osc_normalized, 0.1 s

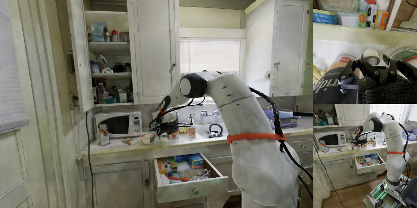R 691 -112 35, 24 -8 -97, 32 95 0, 73. Camera -92 417 440, 86 -51 -10, -51 -86 -4

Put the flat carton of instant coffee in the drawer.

[-0.004, 0.002, 0.083, 0.000, 0.000, 0.000, -0.66]
